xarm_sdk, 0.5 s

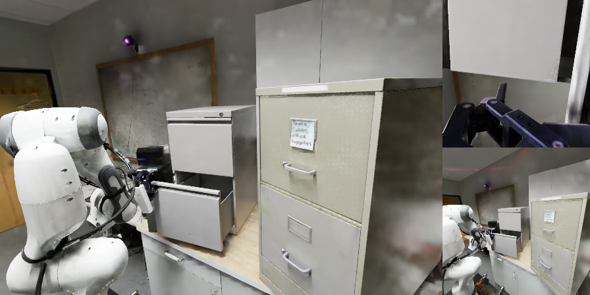R 507 282 371, 97 6 23, 22 2 -97, 87. Camera -171 -572 756, 81 54 -23, 55 -83 -5
arm.set_servo_cartesian([506.9, 282.2, 370.6, -77.0, 0.2, -86.5])
arm.set_gripper_position(847)

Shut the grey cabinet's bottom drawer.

arm.set_servo_cartesian([574.5, 291.4, 368.9, -77.3, -0.4, -86.2])
arm.set_gripper_position(850)
